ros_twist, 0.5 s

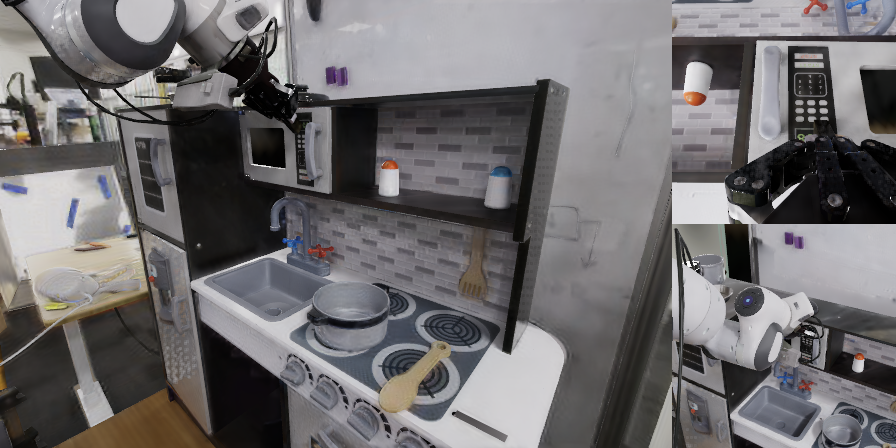R 637 -34 328, 77 -4 -64, 6 100 2, 0. Camera 191 -476 327, 75 59 -29, 62 -79 -1

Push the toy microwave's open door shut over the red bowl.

twist: {linear: {x: -0.006, y: 0.002, z: 0.003}, angular: {x: 0.00, y: 0.00, z: 0.00}}
gripper: {position: 0.000}
